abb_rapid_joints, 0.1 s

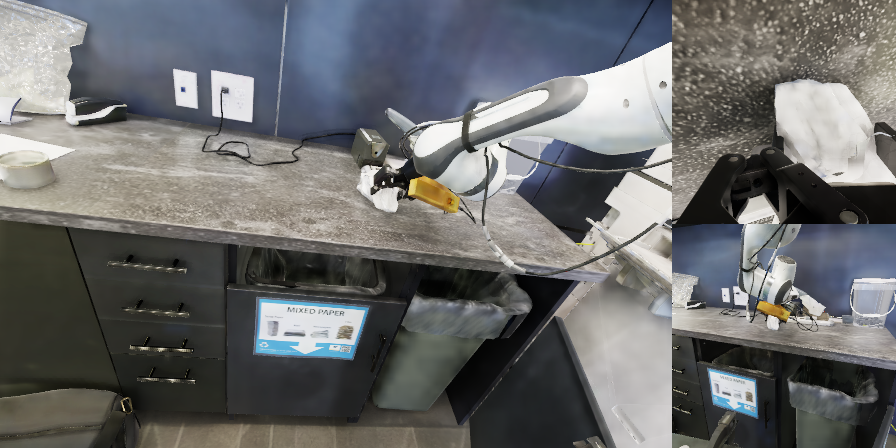R joints -30 61 34 -87 -13 170 -5, 819 11 32, 51 30 -80, -6 94 32, 68. Camera 121 341 391, 81 -25 -53, -18 -97 18
MoveAbsJ [-30.3,61.3,34.1,-87.0,-13.4,170.1,-5.2], vmax, fine, tool0;
g_MoveTo 67.7;

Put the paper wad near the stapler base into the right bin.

MoveAbsJ [-31.4,58.6,34.7,-89.7,-13.2,170.0,-4.7], vmax, fine, tool0;
g_MoveTo 28.0;
